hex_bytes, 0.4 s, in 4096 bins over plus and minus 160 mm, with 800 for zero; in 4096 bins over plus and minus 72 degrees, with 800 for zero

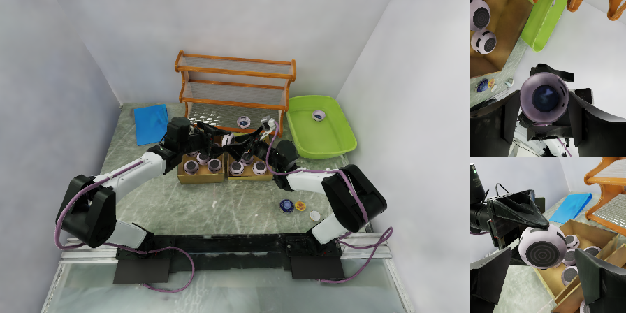R 7 630 454, -83 -15 54, 42 48 77, 87. L -19 634 462, 74 39 55, 9 -87 49, 64. Camera 854, 2 85 53, 100 -2 0

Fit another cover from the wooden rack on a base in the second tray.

7FA7FC81C8028047FE0008008008008008008006F8
